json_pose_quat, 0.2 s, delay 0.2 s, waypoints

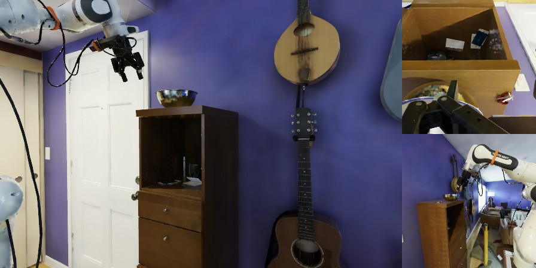R 478 32 712, 47 3 -88, -7 100 0, 86. Camera -151 -720 494, 84 55 -1, 55 -84 0
{"arm": {"position": [0.478, 0.032, 0.712], "rotation": [0.242, -0.034, 0.970, 0.008], "gripper": 0.086}}

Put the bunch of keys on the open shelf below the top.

{"arm": {"position": [0.498, 0.047, 0.706], "rotation": [0.239, -0.033, 0.970, 0.008]}}
